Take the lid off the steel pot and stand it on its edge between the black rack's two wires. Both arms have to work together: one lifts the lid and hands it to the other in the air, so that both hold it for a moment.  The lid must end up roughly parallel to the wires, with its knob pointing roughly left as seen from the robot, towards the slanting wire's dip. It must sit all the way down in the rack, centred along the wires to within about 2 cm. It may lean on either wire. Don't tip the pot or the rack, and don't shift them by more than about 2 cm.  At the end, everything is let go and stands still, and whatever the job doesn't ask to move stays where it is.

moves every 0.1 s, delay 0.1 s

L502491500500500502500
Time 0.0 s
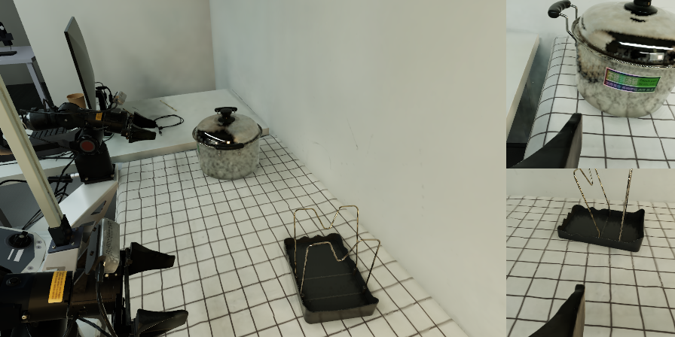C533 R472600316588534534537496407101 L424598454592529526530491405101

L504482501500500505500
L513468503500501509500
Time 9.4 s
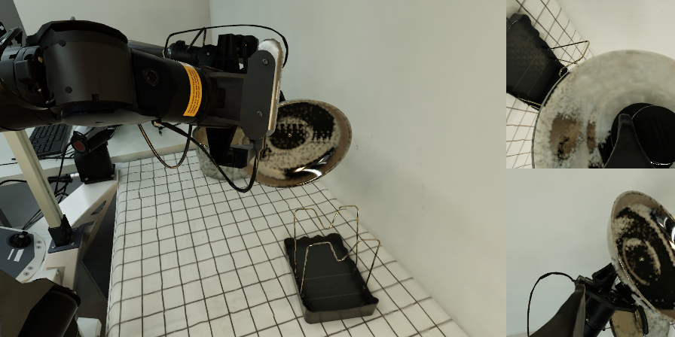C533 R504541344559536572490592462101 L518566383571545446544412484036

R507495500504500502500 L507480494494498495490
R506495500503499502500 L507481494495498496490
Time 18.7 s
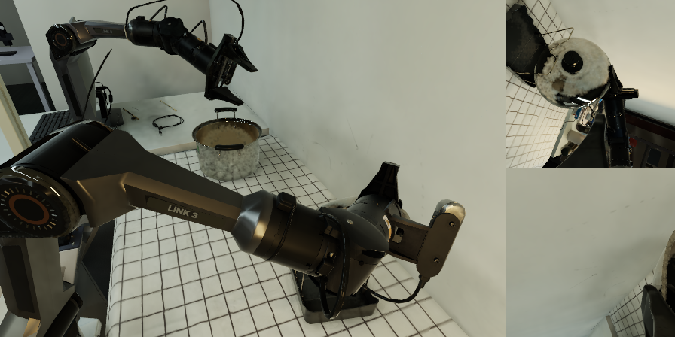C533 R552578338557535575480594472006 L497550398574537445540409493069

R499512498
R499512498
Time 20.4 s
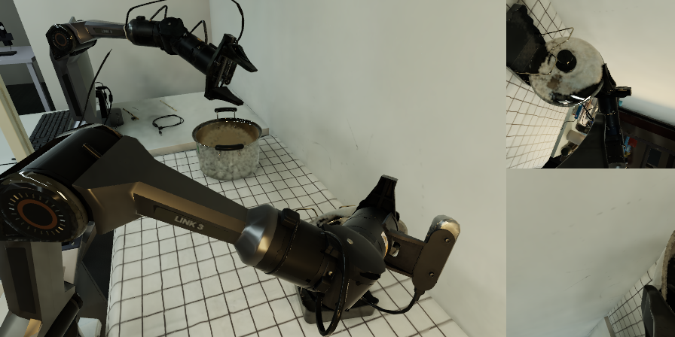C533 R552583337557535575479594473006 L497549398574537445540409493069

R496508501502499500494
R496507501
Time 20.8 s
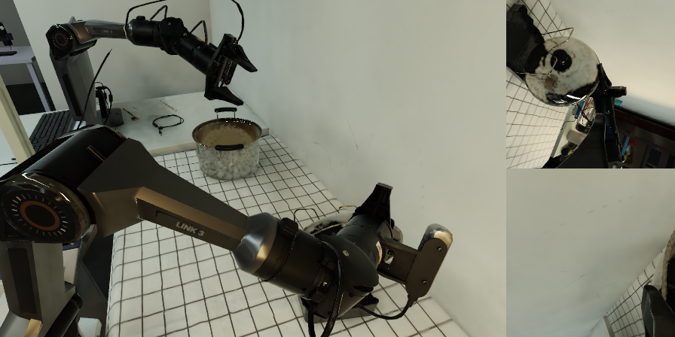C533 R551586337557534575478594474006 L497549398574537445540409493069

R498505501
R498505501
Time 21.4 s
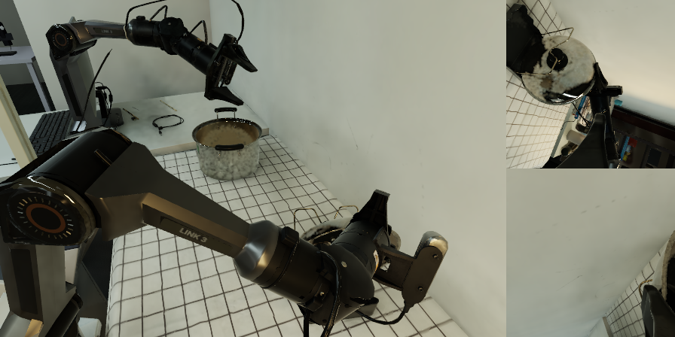C533 R551589337557533575479594474006 L497549398574537445540409493069

R498508501
R498510502
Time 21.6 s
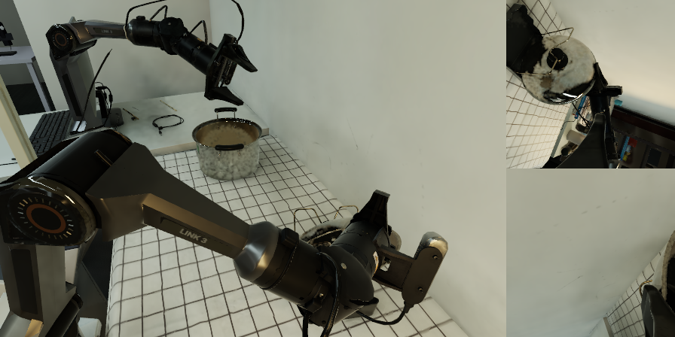C533 R551589337557533575479595475006 L497549398574537445540409493069

R497513502
R500500500500500500494
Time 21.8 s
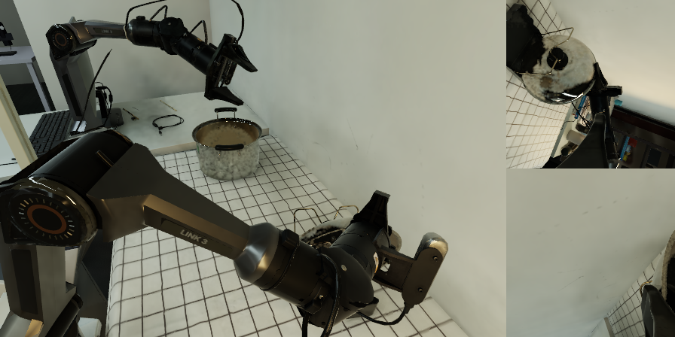C533 R551588337557532575480595475006 L497549398574537445540409493069

hold
hold
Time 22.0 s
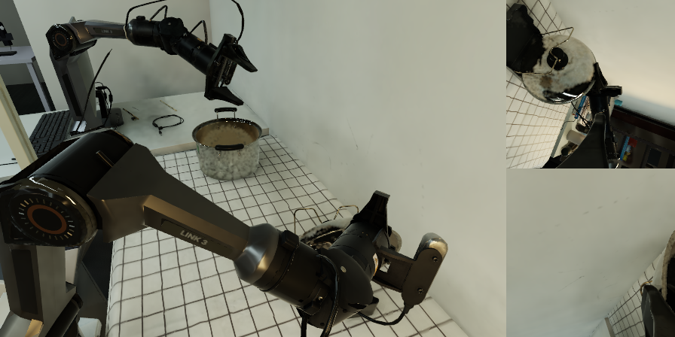C533 R551588337558531575480595476006 L497549398574537445540409493069

hold
R500502500500500500528
R500501500500500500528
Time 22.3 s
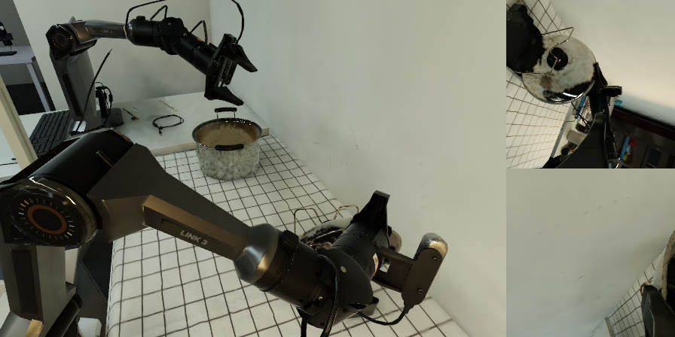C533 R551588337558531575480595476010 L497549398574537445540409493069

R500501500499500500520
hold
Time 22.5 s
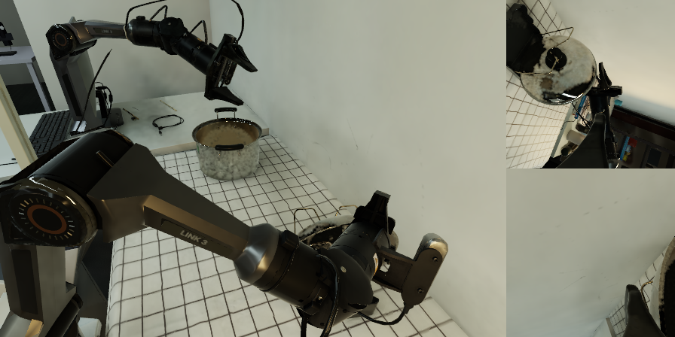C533 R551588337558531575480595476031 L497549398574537445540409493069

hold
hold
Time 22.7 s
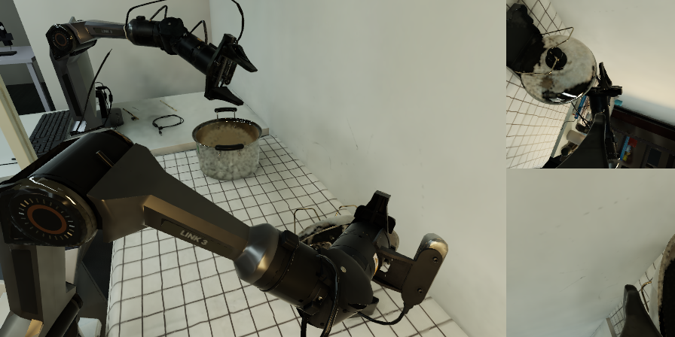C533 R551588337558531575479595476033 L497549398574537445540409493069

hold
R496500496
R493498491
R485491481
R479486476
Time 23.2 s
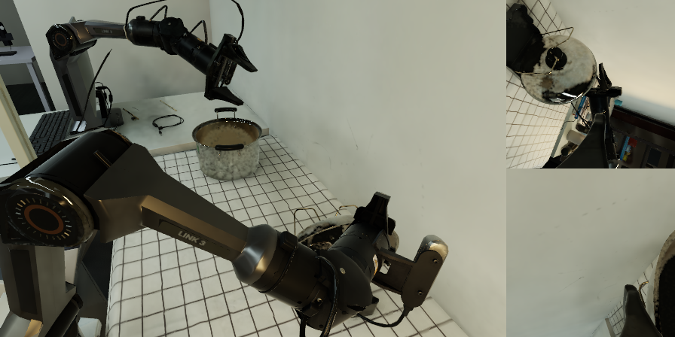C533 R551588335558532575479595476033 L497549398574537445540409493069

R480486479
R477482480
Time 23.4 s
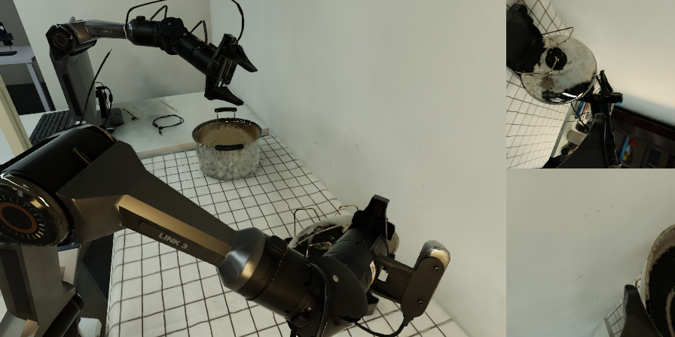C533 R548586331559532574480595475033 L497549398574537445540409493069

R473479478
R475480481
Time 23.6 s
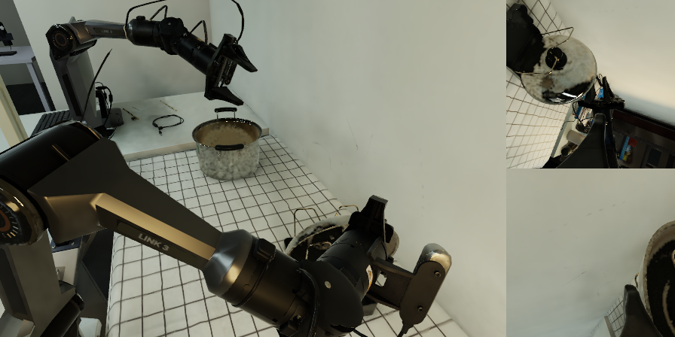C533 R545583327559532574480595475033 L497549398574537445540409493069

R479483486
R486491494
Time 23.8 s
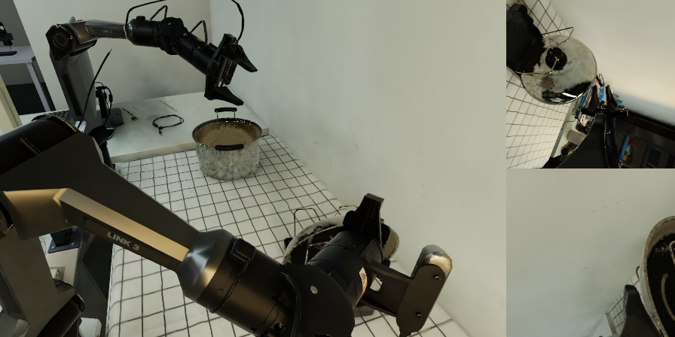C533 R542579324559532574480595475033 L497549398574537445540409493069

R491497499
R494500501
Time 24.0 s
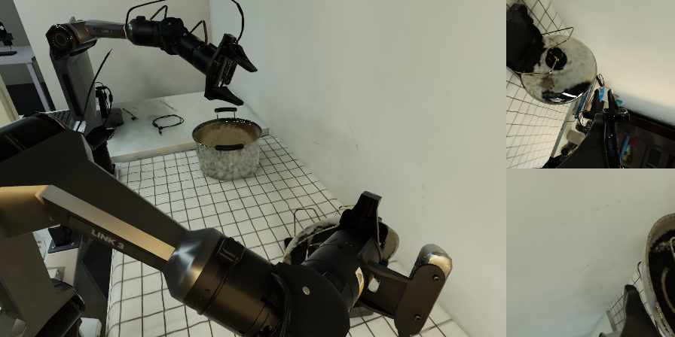C533 R541578323559532574480595475033 L497549398574537445540409493069

R495500502
R495500502
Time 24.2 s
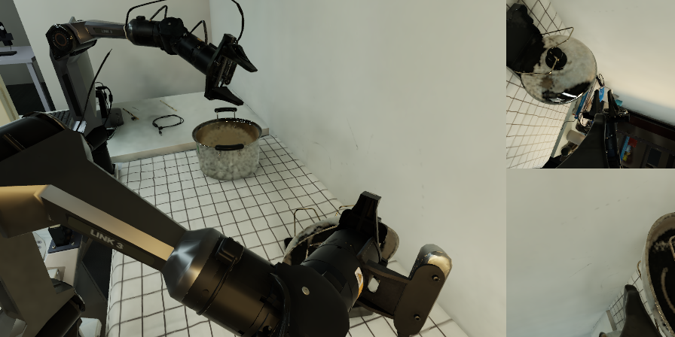C533 R541578323559532574480595475033 L497549398574537445540409493069

R495500502
R496500501
R497499500
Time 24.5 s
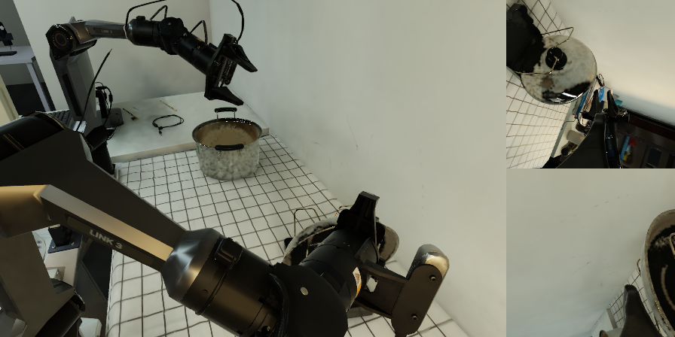C533 R540578323558532575480595476033 L497549398574537445540409493069

hold
hold
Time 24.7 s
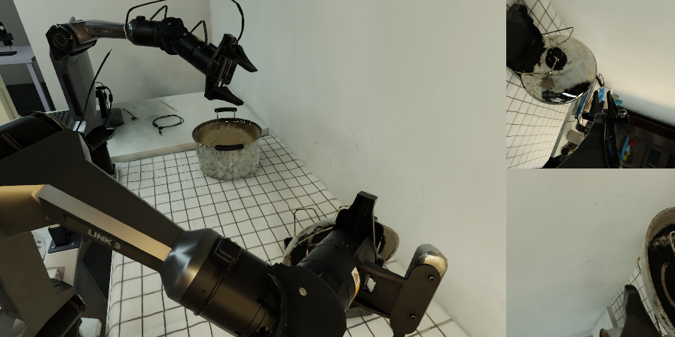C533 R539578323558531575480595476033 L497549398574537445540409493069

hold
hold
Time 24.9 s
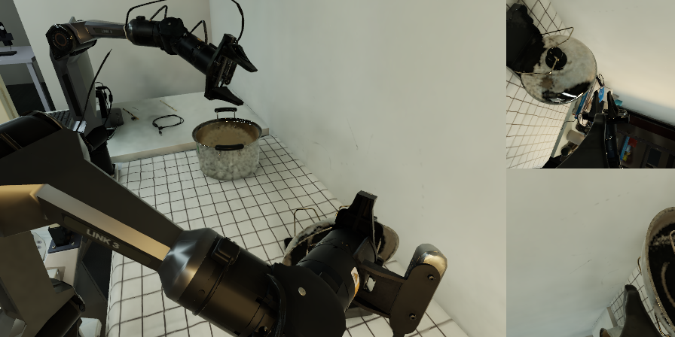C533 R539578323558531575480595476033 L497549398574537445540409493069

hold
hold
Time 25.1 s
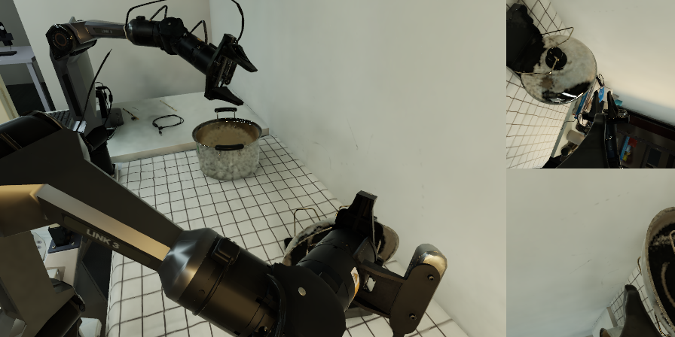C533 R539578323558531575480595476033 L497549398574537445540409493069

hold
hold
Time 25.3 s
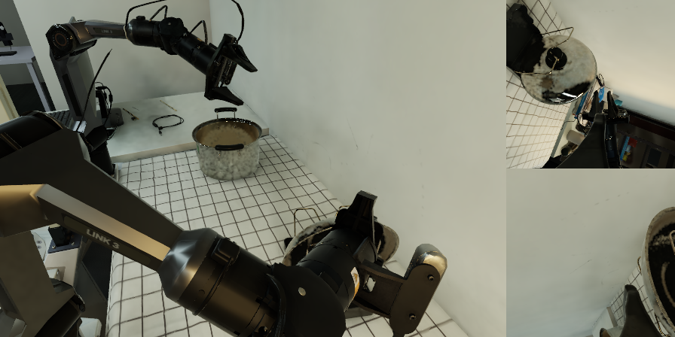C533 R539578323558531575480595476033 L497549398574537445540409493069

hold
hold
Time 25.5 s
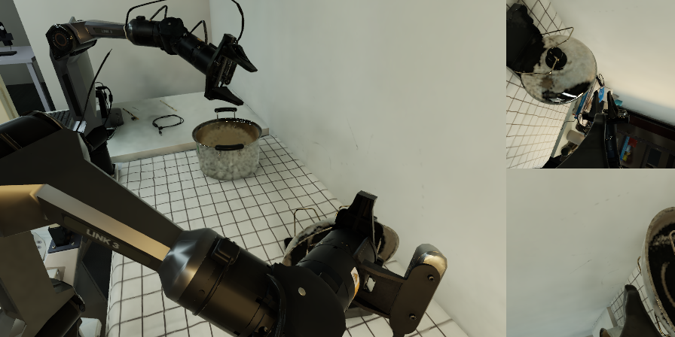C533 R539578323558531575480595476033 L497549398574537445540409493069

hold
hold
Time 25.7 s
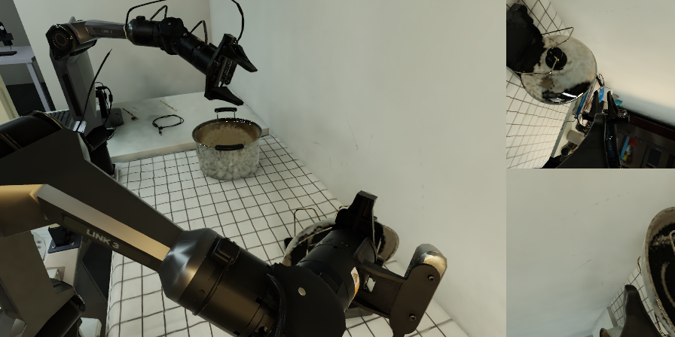C533 R539578323558531575480595476033 L497549398574537445540409493069

hold
hold
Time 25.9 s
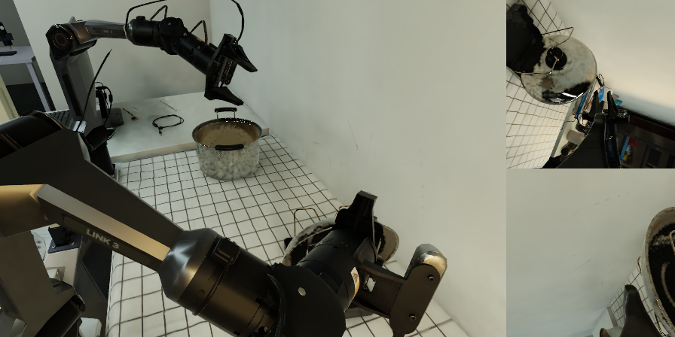C533 R539578323558531575480595476033 L497549398574537445540409493069

done
